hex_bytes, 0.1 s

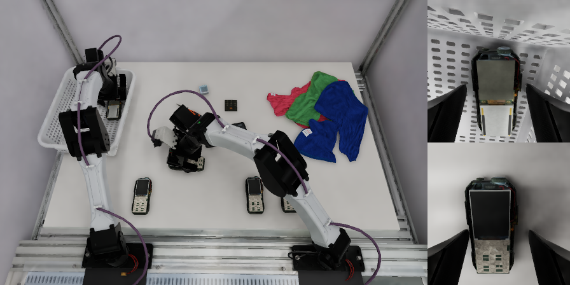R -103 947 487, -46 89 4, 9 0 100, 74. L -392 942 734, -3 91 42, 100 0 8, 74. Camera 964, -1 86 50, 100 1 0

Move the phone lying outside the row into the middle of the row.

8008008008008008001F28038007FD8008008001F7
